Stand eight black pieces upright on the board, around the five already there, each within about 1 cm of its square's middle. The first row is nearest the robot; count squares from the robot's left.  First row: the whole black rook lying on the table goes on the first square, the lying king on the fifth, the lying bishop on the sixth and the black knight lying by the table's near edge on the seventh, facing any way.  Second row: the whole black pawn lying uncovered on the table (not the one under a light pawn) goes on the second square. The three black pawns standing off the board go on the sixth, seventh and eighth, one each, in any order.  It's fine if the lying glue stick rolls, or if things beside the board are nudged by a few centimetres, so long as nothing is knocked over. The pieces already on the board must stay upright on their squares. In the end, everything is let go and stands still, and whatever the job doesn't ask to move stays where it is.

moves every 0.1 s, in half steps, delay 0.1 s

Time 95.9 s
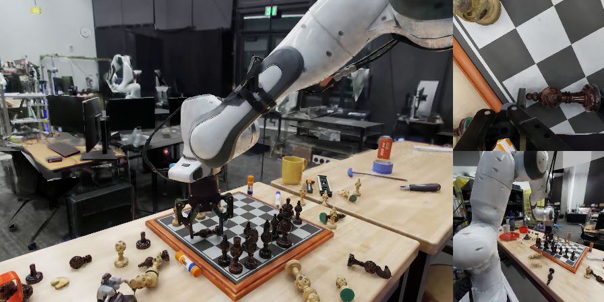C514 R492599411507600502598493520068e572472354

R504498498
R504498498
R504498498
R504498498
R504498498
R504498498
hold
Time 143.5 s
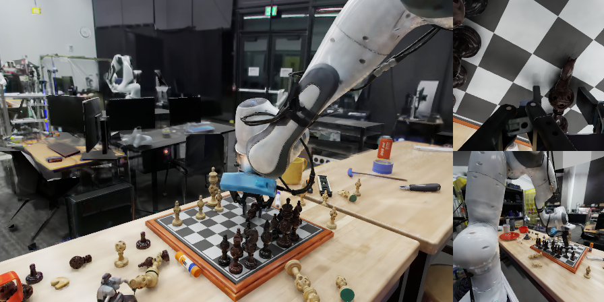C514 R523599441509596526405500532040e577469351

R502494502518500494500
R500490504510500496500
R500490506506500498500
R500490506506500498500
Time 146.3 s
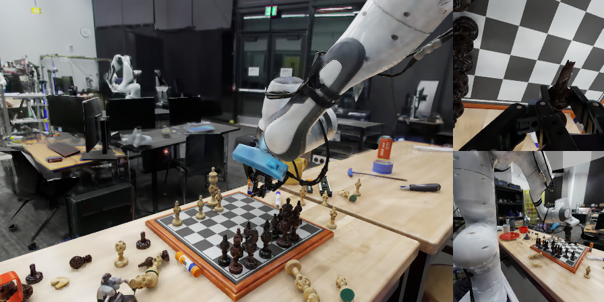C514 R528581444489594532418473550024e585462337

R524436492490522548490
R528438492490520548490
R530442492488520546490
R530444486484520546490
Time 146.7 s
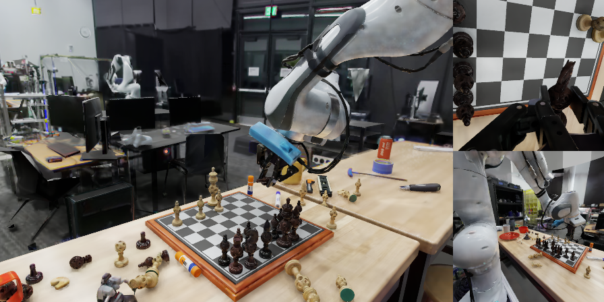C514 R532572443470591529434458562024e589460330

R526444484482520546490
R528446480480518548490
R528450478478518548490
R532456476478518548490
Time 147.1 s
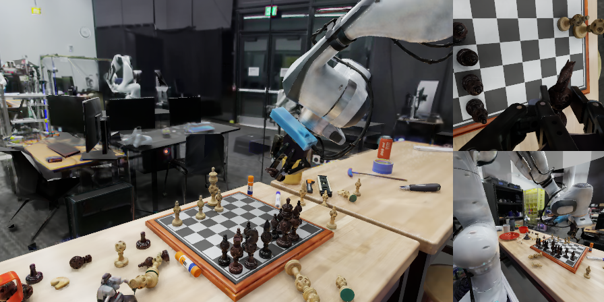C514 R537566441453585525453452574024e594459324

R534460474476518548490
R538468472476516546490
R542472470474516546490
R544478470474516546490
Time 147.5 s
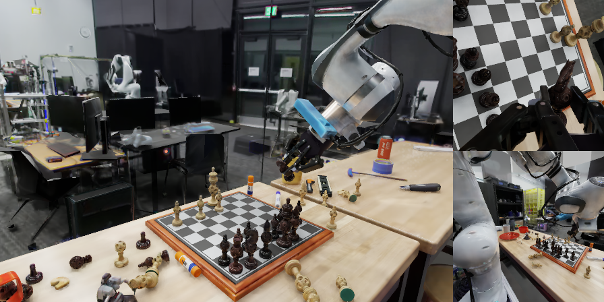C514 R543562437437576518471456585024e599459321

R544482470472516546490
R542490470472516544490
R542496470470516544490
R538508470468514542490
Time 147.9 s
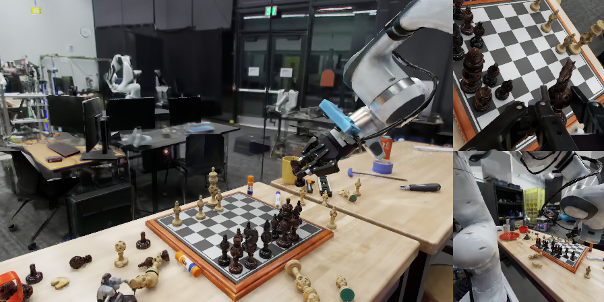C514 R550561430423563511486467593024e602459320

R536520472466514542490
R532538478464514540490
R528554482464514540490
R516572494468510534490
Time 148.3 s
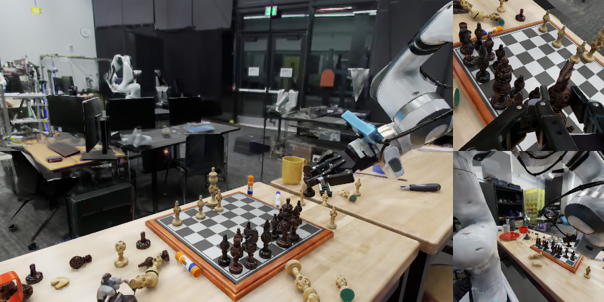C514 R555564421412548504496484599024e603460324

R506584504474508526490
R500580514482508520490
R496572524492506512490
R496560534498506508490
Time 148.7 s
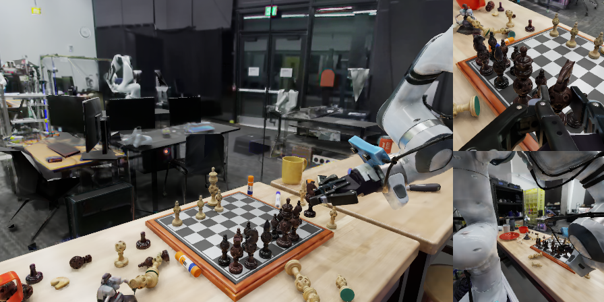C514 R555575416407536499499500600024e600461336

R496546540502506504490
R496538540504504502490
R494530538506504502490
R496524538506504502490
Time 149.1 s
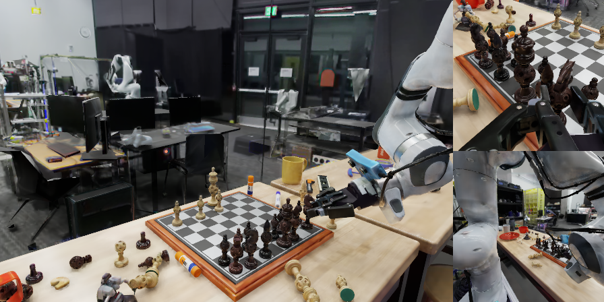C514 R554582416406535499500502600024e597464344

R496522536506504502490
R496522536506504502490
R496522536506504502490
R496524536506504502490
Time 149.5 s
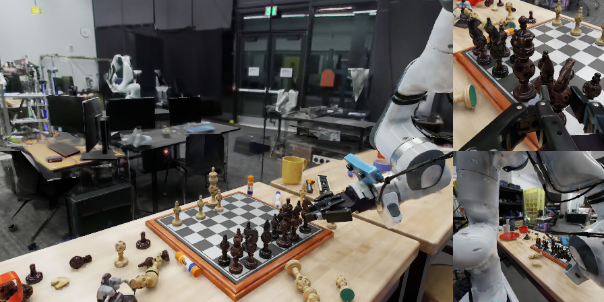C514 R553585416406535499499502600024e596465347

R496520536506504502490
R498516536506504502490
R500510536506504502490
R500508534506506502490
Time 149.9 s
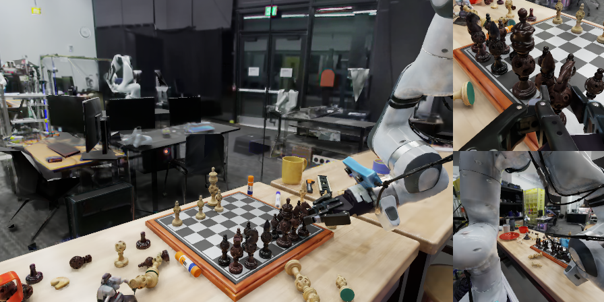C514 R553587416406535499499502600024e595466349

R500506534504506502490
R500506534504506502490
R502506528
R502506520
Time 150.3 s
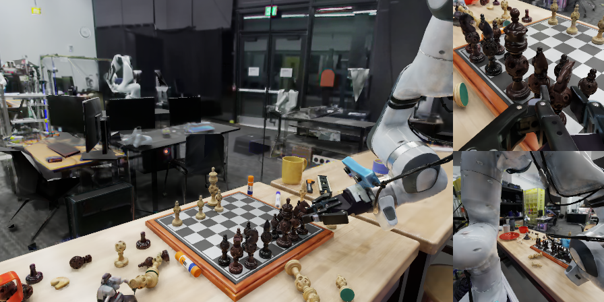C514 R552587418406534501501501600024e595466350

R504504510
R504502504
hold
R502496498
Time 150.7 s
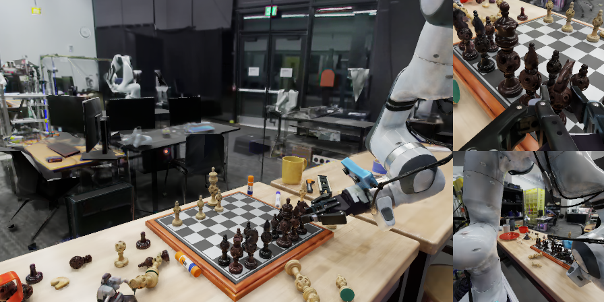C514 R553588420406534501501500600024e595467352

R500496498
R498496498
R498496498
R498496498
R500496498
R500496498
R500496498
R500496498
R500496498
R500496498
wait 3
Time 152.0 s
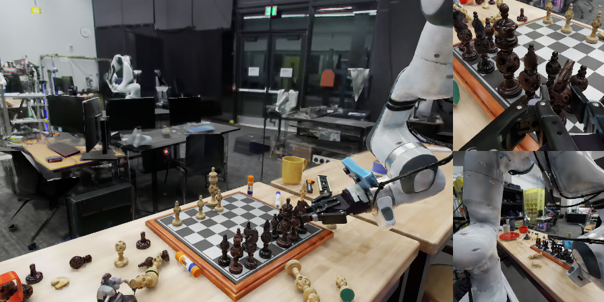C514 R553588421406533502502500600024e595467352

R500500496
R500502496
R500502496
R500504496
R500506496
R500506498
R500506500
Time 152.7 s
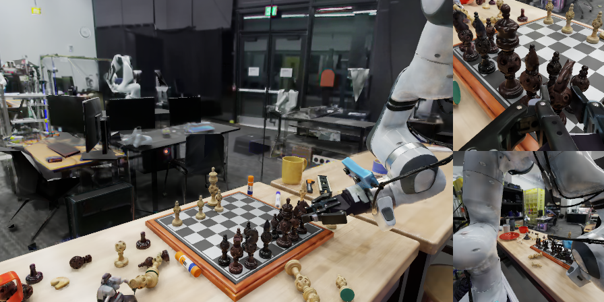C514 R553588420406533502502500600024e595467352

R500504500500500498514
R500504502500500498509
R500504502500500498509
R500504502
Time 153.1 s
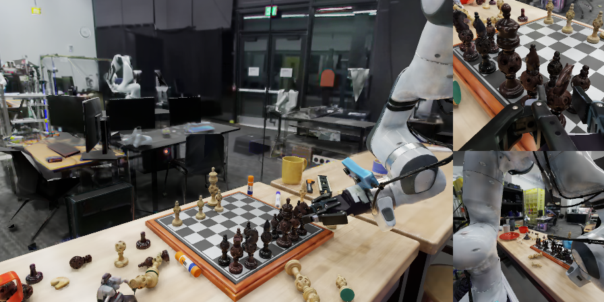C514 R553588420406533502502500600032e595467352

R524502502
R548498500
R572470500
R588440498
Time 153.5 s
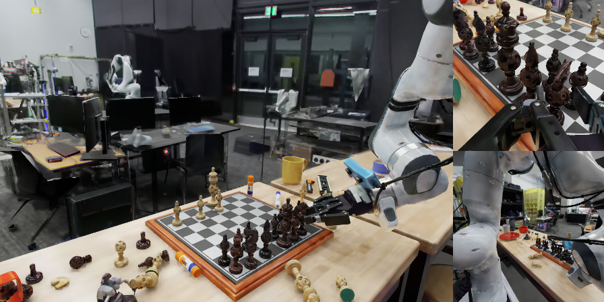C514 R555588420406534502502500600033e596467351

R564392500
R536356500
R510336498500496500540
R498330494500496500540
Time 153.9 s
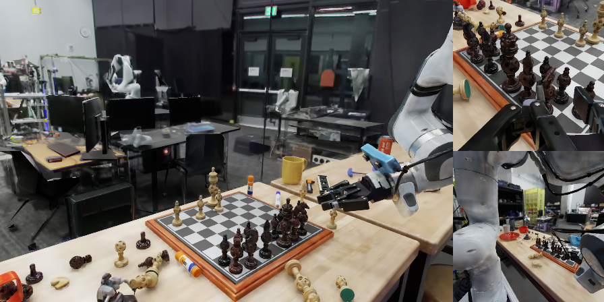C514 R564575421406534503503499600035e600463343

R498380490500496500540
R498432486498496500537
R500478484496496498529
R500506484494496498520
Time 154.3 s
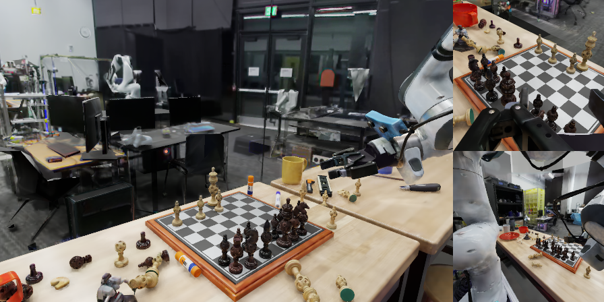C514 R564556422406533504503497600067e604460327

R502514488494496498511
R502512490494496498500
R502508496
R502504500
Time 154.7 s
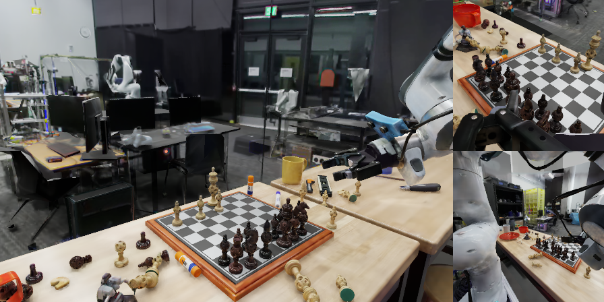C514 R564557420406534503502499600083e604460326

hold
R502500502
R504498504
R504498506
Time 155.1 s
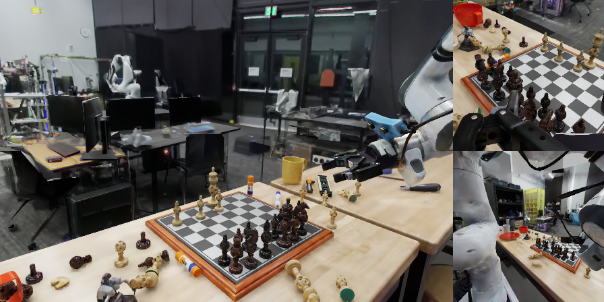C514 R564557419406534502502500600083e604460326

R502498506
R500498504
hold
hold
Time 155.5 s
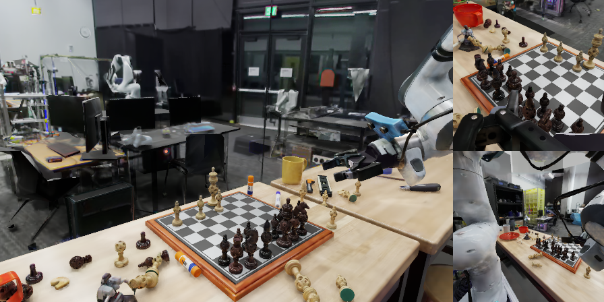C514 R564557420406534501501500600083e604460327

hold
hold
hold
hold
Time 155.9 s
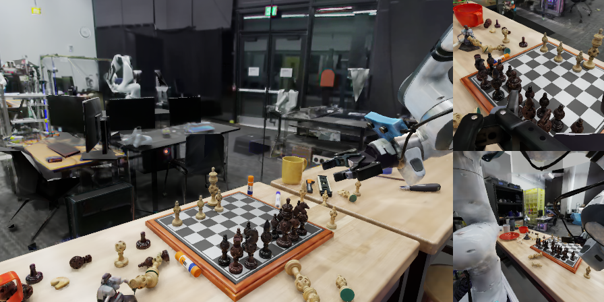C514 R564557420406534501501500600083e604460327

hold
hold
hold
hold
